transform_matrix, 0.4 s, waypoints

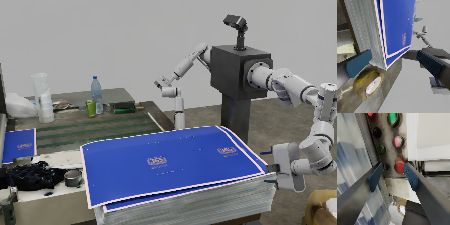R 335 3 82, 16 49 -86, -23 -82 -52, 44. L 241 639 277, 0 -89 -46, -4 -46 89, 94. Camera 985 1615 924, -32 -88 -34, -94 34 0
right matrix: 0.960 -0.229 0.164 0.335 -0.280 -0.824 0.492 0.003 0.022 -0.518 -0.855 0.082; gripper: 0.044
left matrix: 0.999 -0.042 -0.002 0.241 -0.021 -0.459 -0.888 0.639 0.037 0.887 -0.460 0.277; gripper: 0.094

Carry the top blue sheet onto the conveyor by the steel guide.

right matrix: 0.861 -0.212 0.461 0.407 -0.467 -0.686 0.557 0.020 0.198 -0.696 -0.690 0.129
